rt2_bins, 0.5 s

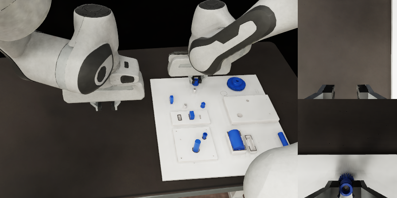R 575 -246 30, 0 0 -100, -6 -100 0, 15. L 408 57 129, 0 0 -100, -6 -100 0, 27. Camera -98 27 708, 66 -11 -74, -14 -99 2

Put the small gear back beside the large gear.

0 112 101 145 128 127 128 255 128 128 128 128 128 128 165
